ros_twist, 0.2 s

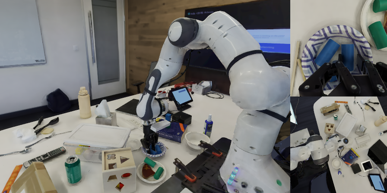R 465 -21 29, -26 6 -96, -9 99 9, 38. Camera -98 565 661, 69 -64 -34, -67 -74 2

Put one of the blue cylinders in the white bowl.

twist: {linear: {x: -0.004, y: -0.001, z: 0.001}, angular: {x: 0.00, y: 0.00, z: 0.00}}
gripper: {position: 0.038}
